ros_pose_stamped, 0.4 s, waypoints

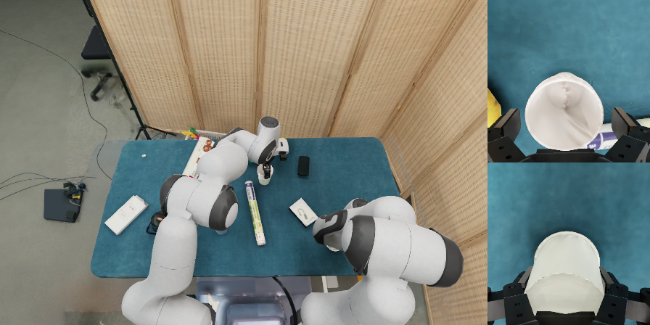R 336 -339 46, 0 1 -100, -8 100 1, 54. L 633 -32 111, 0 0 -100, -100 -9 0, 85. Camera -84 22 1249, 55 4 -83, 5 -100 -1
right_pose: {position: {x: 0.3362, y: -0.3389, z: 0.0455}, orientation: {x: -0.041, y: 0.999, z: 0.003, w: 0.002}}
right_gripper: {position: 0.0543}
left_pose: {position: {x: 0.6333, y: -0.0317, z: 0.1106}, orientation: {x: 0.739, y: -0.673, z: -0.001, w: 0.002}}
left_gripper: {position: 0.0849}

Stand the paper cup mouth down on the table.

right_pose: {position: {x: 0.3352, y: -0.3383, z: 0.0452}, orientation: {x: -0.041, y: 0.999, z: 0.004, w: 0.000}}
right_gripper: {position: 0.0703}
left_pose: {position: {x: 0.6332, y: -0.0317, z: 0.1106}, orientation: {x: 0.739, y: -0.673, z: -0.001, w: 0.002}}
left_gripper: {position: 0.0710}
